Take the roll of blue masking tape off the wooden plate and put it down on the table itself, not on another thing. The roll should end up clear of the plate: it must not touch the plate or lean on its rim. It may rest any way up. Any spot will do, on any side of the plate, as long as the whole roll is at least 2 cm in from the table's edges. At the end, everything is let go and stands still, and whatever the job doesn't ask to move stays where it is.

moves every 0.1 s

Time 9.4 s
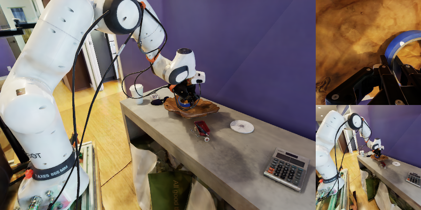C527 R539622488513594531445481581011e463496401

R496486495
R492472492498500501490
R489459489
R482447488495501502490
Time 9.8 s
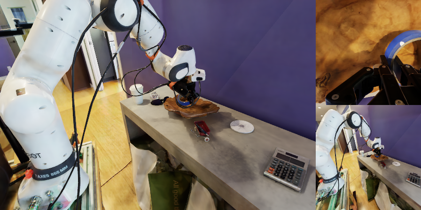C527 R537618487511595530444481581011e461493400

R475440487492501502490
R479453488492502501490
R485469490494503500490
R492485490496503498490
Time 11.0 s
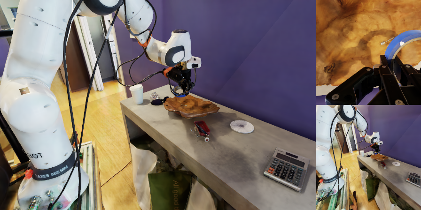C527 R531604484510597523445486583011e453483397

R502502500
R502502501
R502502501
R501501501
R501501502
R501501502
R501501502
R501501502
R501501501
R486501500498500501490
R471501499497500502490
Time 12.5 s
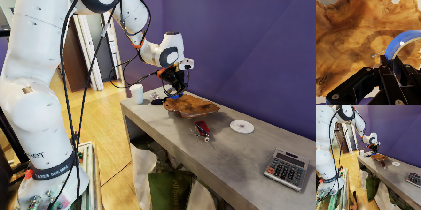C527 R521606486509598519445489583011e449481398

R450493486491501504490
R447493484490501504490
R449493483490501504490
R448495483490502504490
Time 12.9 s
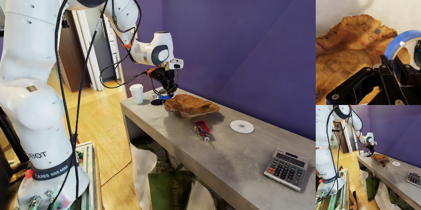C527 R507606485506599512445493583011e443478398

R448498483491502504490
R451500484491502504490
R454508484492501503490
R457516485493501503490
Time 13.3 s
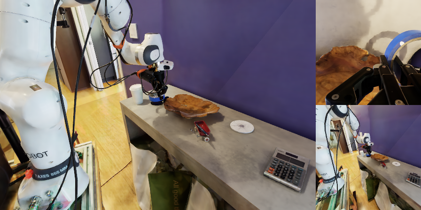C527 R493609483503600505445497584011e439476398

R462520485494501502490
R473525487496501502490
R483527491
R491528495
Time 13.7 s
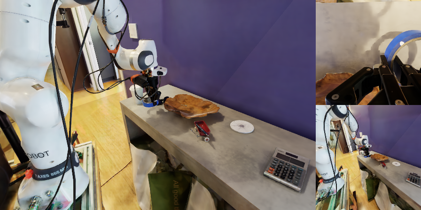C527 R484615480501600501445499584011e438476400

R496522498
R499520500
R500517501
R500515501
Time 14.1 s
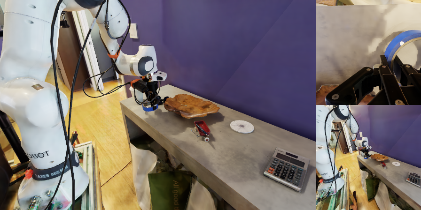C527 R484621479501600501445499584011e439479402

R501514501
R501513502
R501512502
R502512502
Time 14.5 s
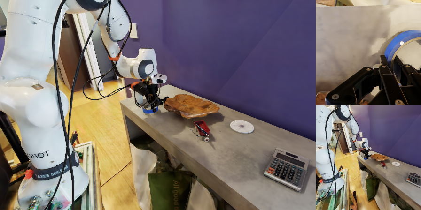C527 R483625479501600501445499584011e440480404

R502512502
R502509502
R502506503
R502503503
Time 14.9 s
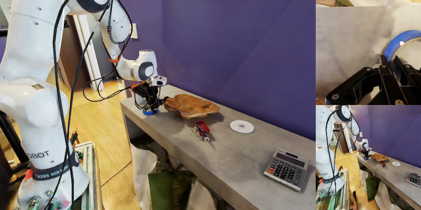C527 R483627479501600501445499584011e441481405

R503501503
R503501503
R503501503
R502501503
R501502502
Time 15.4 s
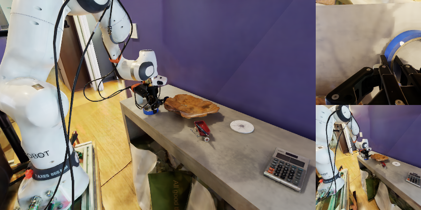C527 R484627480501600502446499584011e441481405

R500502501
hold
hold
R500500500500500500525
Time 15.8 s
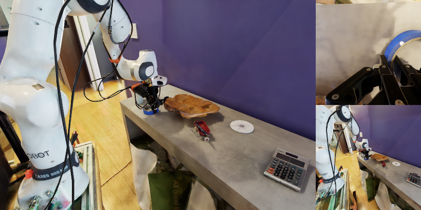C527 R484627480501600501446499584011e441482405

R500499500500500500525
R500498500500500500524
R500497500500500500516
R500484499500500500508
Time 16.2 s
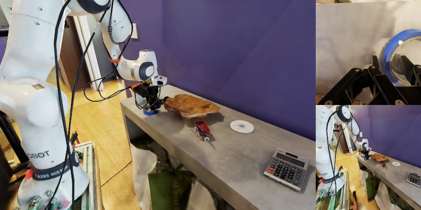C527 R484627480502600502446499584036e441482405

R499471499
R499451497
R497434494
R495443492
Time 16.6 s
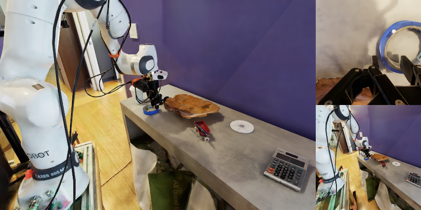C527 R486618482503600503446499584036e439479402

R493459491
R491478489
R490492488
R490497488
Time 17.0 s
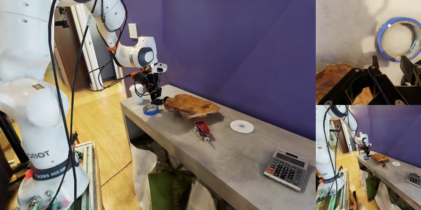C527 R486611482503600503446500584036e436475399

R491496489
R492494492
R494493495
R496493497
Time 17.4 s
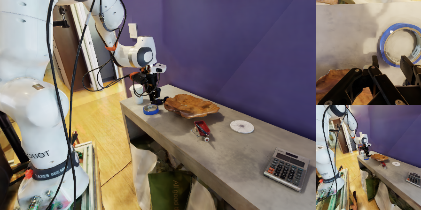C527 R484611480502600501446500584036e436474398

R497496499
hold
hold
R502502501
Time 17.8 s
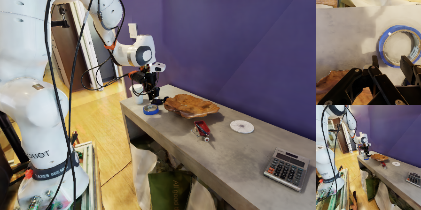C527 R483609479502600501447500585036e435473396

R502502501
R502502501
R501502502
R501502502
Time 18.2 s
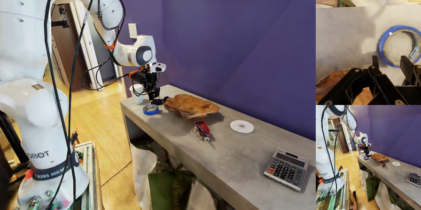C527 R484609479501600501446500584036e435473396

R501502502
R501502502
R501502502
R501502502
R501502502
R501501502
R502501502
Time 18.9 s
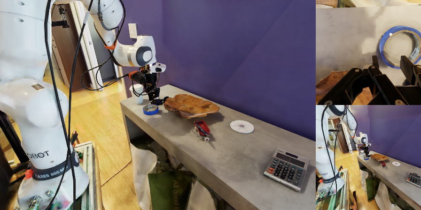C527 R483610479501600501446500584036e435473397

R502500503
R502500502
R501500502
hold
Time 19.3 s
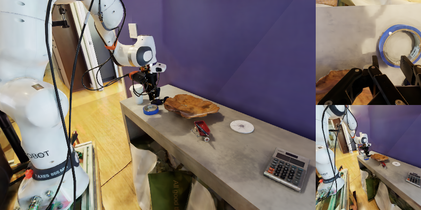C527 R484610480501600501446500584036e435474397

hold
hold
hold
hold
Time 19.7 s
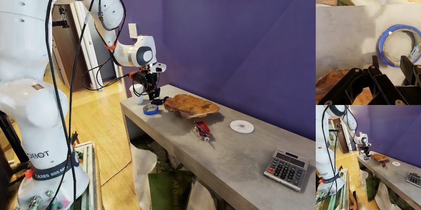C527 R484610480501600501446500584036e436474397

done
